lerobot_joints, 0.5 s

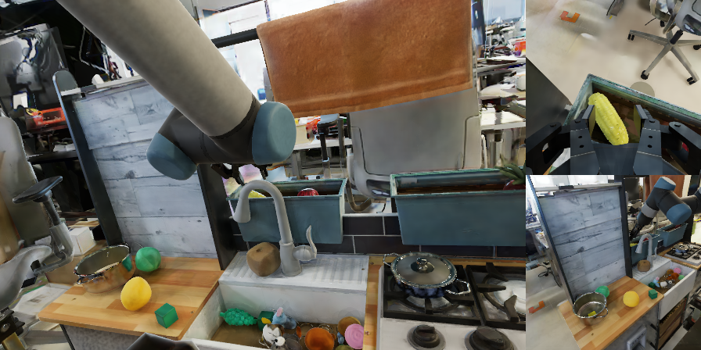R joints -192 -44 93 -173 -76 -31, 803 30 209, 58 12 -81, 36 -93 11, 44. Camera 179 -294 428, 86 41 -30, 37 -91 -19
{"j1.pos": -191.7, "j2.pos": -43.7, "j3.pos": 92.8, "j4.pos": -172.8, "j5.pos": -76.2, "j6.pos": -30.7, "grip.pos": 52}

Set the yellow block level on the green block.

{"j1.pos": -191.9, "j2.pos": -47.8, "j3.pos": 94.9, "j4.pos": -170.8, "j5.pos": -76.1, "j6.pos": -30.9, "grip.pos": 52}
